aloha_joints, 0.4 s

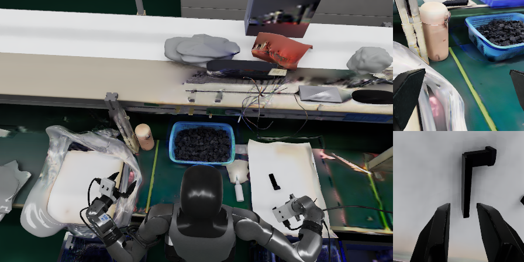R joints 40 -66 -41 0 -25 -52 63, 102 -367 74, 12 -3 -99, 88 47 9, 25. L joints 28 33 73 -23 -40 36 -70, 153 311 172, 89 -38 -26, -38 -92 7, 82. Camera -145 21 1074, 51 2 -86, 7 -100 2
[0.481, 0.569, 1.279, -0.403, -0.701, 0.629, -1.223, 1.00, 0.702, -1.159, -0.711, -0.003, -0.436, -0.901, 1.107, 0.31]

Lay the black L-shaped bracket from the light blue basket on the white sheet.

[0.481, 0.569, 1.279, -0.403, -0.701, 0.629, -1.223, 1.00, 0.964, -1.240, -1.090, -0.037, -0.059, -0.951, 1.350, 0.31]
